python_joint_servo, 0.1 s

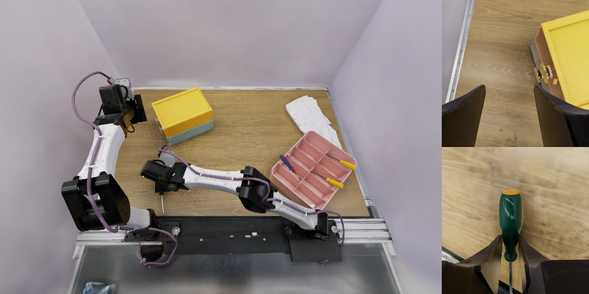R joints 75 149 132 -40 14 60, 174 290 32, 36 45 -81, 25 -89 -38, 20. L joints 11 83 69 -21 0 0, 414 385 208, 80 15 -58, 18 -98 0, 60. Camera -111 44 854, 50 -1 -87, -1 -100 0
right.servo_j([1.302, 2.597, 2.311, -0.696, 0.237, 1.048])
right.gripper.move(0.020)
left.servo_j([0.185, 1.454, 1.203, -0.366, 0.009, -0.001])
left.gripper.move(0.060)

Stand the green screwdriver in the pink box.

right.servo_j([1.302, 2.527, 2.342, -0.683, 0.241, 1.043])
right.gripper.move(0.000)
